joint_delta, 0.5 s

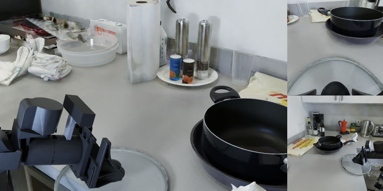R joints 10 77 13 43 0 0, 330 61 44, 92 17 -35, 18 -98 0, 72. Camera 195 -514 504, 31 84 -44, 94 -35 0

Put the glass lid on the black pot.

R495505504515499502501
